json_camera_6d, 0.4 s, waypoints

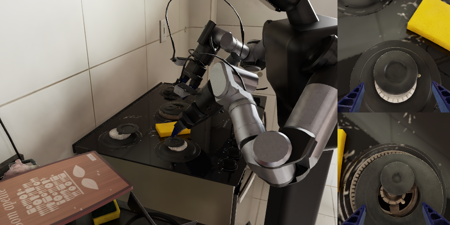R 50 -75 1276, -55 82 15, -34 -39 86, 65. L 41 60 1002, -49 50 71, 67 -31 68, 81. Camera 521, -1 -92 -40
{"right": {"position": [0.050, -0.075, 1.276], "rotation": [-0.764, -0.420, -0.490, -0.339, -0.385, 0.858], "gripper": 0.065}, "left": {"position": [0.041, 0.060, 1.002], "rotation": [-0.560, -0.807, 0.186, 0.666, -0.306, 0.680], "gripper": 0.081}}

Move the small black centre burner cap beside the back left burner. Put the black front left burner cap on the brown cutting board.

{"right": {"position": [0.012, -0.032, 1.287], "rotation": [-0.764, -0.419, -0.490, -0.339, -0.386, 0.858], "gripper": 0.063}, "left": {"position": [0.022, 0.091, 1.031], "rotation": [-0.560, -0.807, 0.186, 0.667, -0.305, 0.680], "gripper": 0.081}}
